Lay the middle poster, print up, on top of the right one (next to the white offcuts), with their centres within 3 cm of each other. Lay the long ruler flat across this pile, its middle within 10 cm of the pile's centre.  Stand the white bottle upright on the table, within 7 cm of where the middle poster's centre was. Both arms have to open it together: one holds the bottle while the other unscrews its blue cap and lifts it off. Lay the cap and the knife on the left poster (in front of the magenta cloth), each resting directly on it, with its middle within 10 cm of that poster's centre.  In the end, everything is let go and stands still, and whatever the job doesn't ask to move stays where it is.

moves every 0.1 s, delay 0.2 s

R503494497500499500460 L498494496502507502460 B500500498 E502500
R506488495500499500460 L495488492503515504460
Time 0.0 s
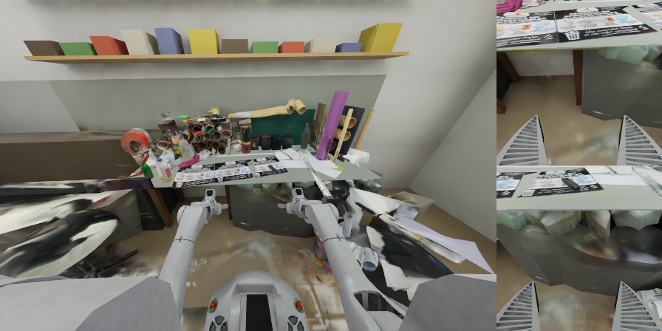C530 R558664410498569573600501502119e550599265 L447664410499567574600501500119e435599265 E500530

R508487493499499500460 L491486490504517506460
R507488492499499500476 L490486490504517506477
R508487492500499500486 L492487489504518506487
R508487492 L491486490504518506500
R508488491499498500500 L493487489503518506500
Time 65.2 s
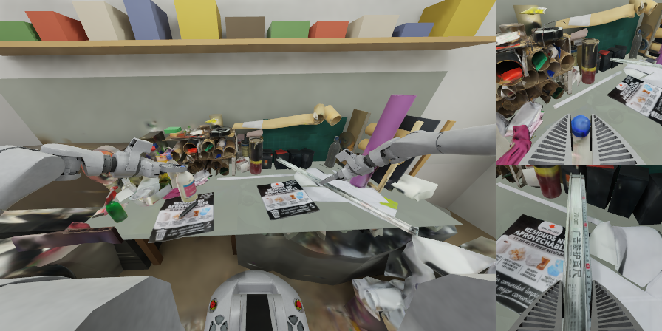C531 R606625414465581548583502556043e626528293 L424585391550550570582499442029e380549247 E500530

R487504501500495500490 L513501504501504499490
R487504502501495499490 L514501504501505499490
R490504501501496500490 L511500504501504500490
R489504501500496500490 L510500504501503500490
R489504501500495500490 L512501504501504500490
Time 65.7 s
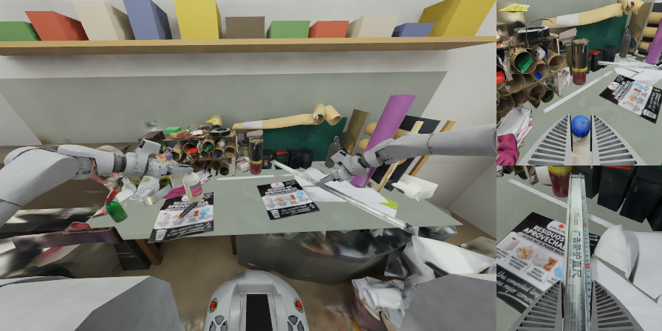C531 R601627414462581545578502563043e624529295 L430587392556550567577499436029e380548251 E500530

R487504502501495500490 L513502504500504500490
R488505501501495500490 L513500505501504500490
R488505500500495500490 L513499505501504499490
R488504501500495500490 L513500504501505499490
R487504501500495500490 L513500505501505500490
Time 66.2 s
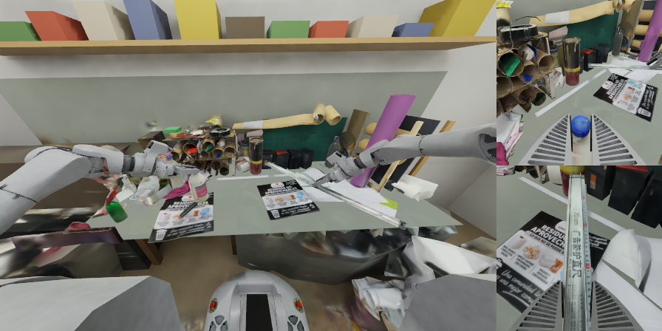C531 R596629414459581542573502568043e622530298 L437590394560550563573499431029e380547256 E500530

R489504501501496500490 L510499505501503500490
R490505501501496500490 L509498505501503500490e502506508
R489505501500496500490 L512501504501504500490e503507510
R488505500500496500490 L514501504501504499490
R488505500500495500490 L513501504501504499490
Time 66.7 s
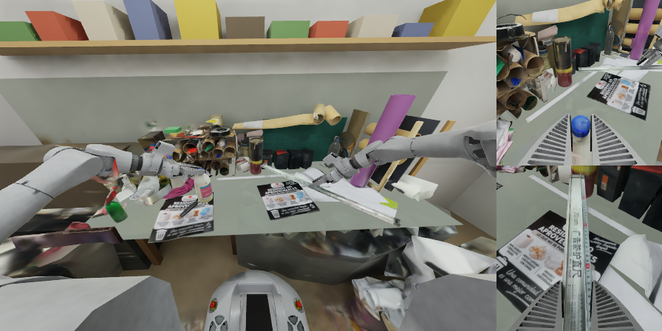C531 R591631415456581539568502573043e620532300 L443592395564550558568499426029e381547261 E500530

R488505500500495500490 L514501505501504499490
R487505501501496500490 L514500505501504500490
R487505501501496500490 L514500505501504500490
R490504501500496500490 L511499504501504499490
R489505500 L511499504501504499490
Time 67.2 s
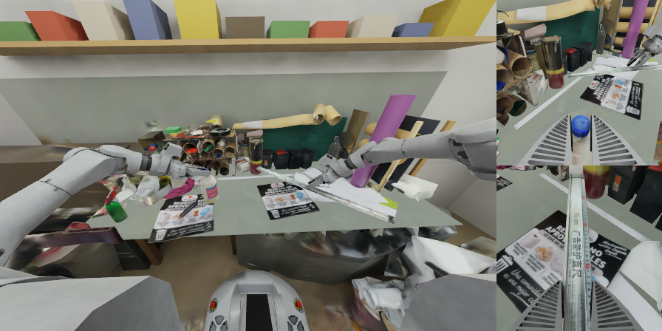C531 R585633415453581536563502578043e618534303 L450595397568550554563499422029e382549266 E500530

R487506500 L512500505501504500490
R486507501501498500490 L514501505501504500490
R486507501 L514500505501504499490
R487507501 L515501504501505499490
R486506501500499501490 L515501504501505499490
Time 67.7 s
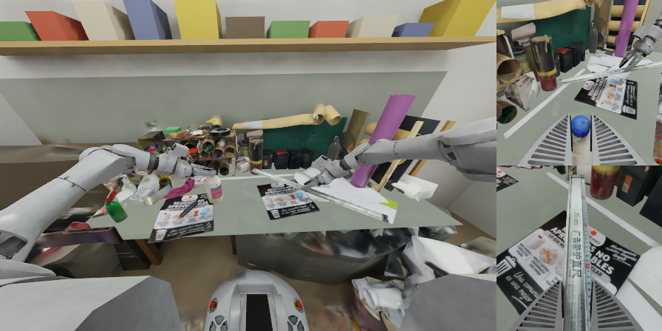C531 R580636415452581534560502580043e616535305 L456597398571551549557499418029e384550272 E500530

R486506501 L515500505501504499490
R488505500500499500490 L512499504501503499490
R489505501 L512500504501504499490
R488507501500498500490 L513502504500504500490
R487508500 L515501504500504500490
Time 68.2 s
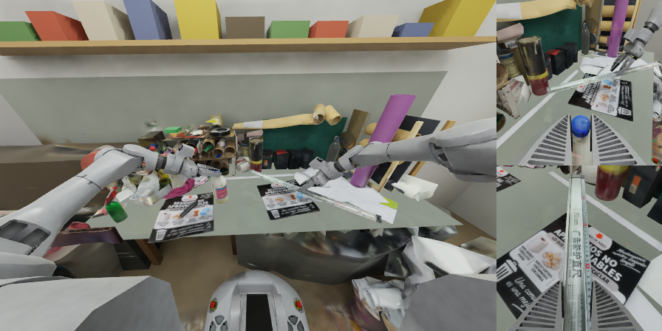C531 R574638415451581533558501581043e614536306 L462599400575550544551499414029e386552278 E500530

R485507500 L515500504501505499490
R485506501501499501490 L515502504501505499490
R486507501 L515501504501504499490
R486507501500498501490 L515501504501504499490
R488505501 L512501503500504499490
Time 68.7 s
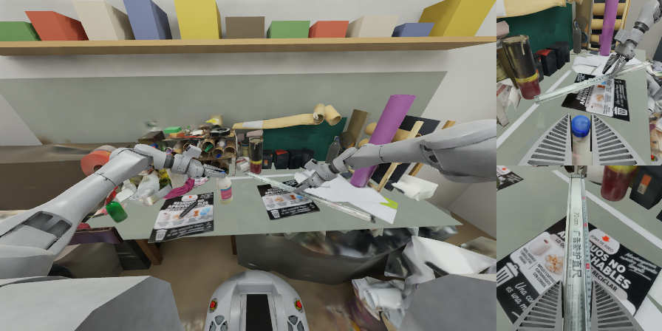C531 R569642415451581532557502582043e612538308 L469601401577550539545499411029e390553284 E500530

R487506500 L513501503500504500490
R486507501500499500490 L514502504501505500490
R485508501500498500490 L515502503501506499490e507493516
R487508501 L515502504501506499490e508492517
R486508500501498501490 L513498506501505499490
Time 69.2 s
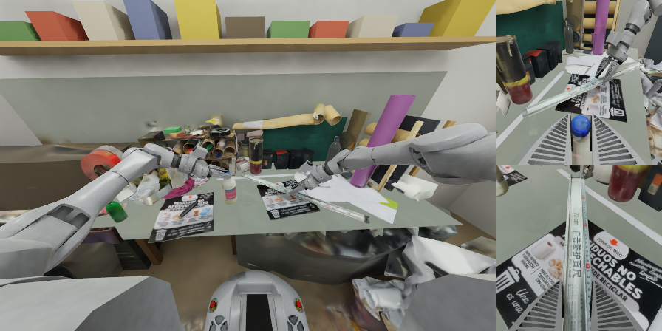C531 R563645416450581531555502584043e609540310 L475604402580550532538499408029e393554290 E500530

R486507501 L514499505501505499490
R487508501500498500490 L515502503501505499490
R491504502 L510500502501503500490
R493506500500499500476 L508501502500502500490e504492509
R494508499 L509504501e504491509
